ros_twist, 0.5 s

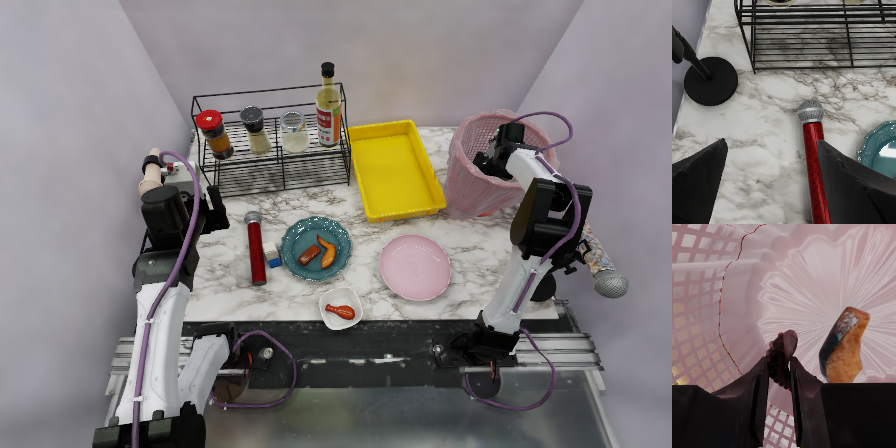R 475 -367 50, 46 10 -88, -38 -88 -29, 19. L 285 343 230, 89 11 -44, 13 -99 0, 72. Camera -113 44 852, 49 -1 -87, -1 -100 0

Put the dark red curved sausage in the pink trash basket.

right_twist: {linear: {x: 0.000, y: 0.000, z: 0.000}, angular: {x: 0.01, y: 0.00, z: 0.00}}
right_gripper: {position: 0.000}
left_twist: {linear: {x: 0.000, y: 0.000, z: 0.000}, angular: {x: 0.00, y: 0.00, z: 0.00}}
left_gripper: {position: 0.073}
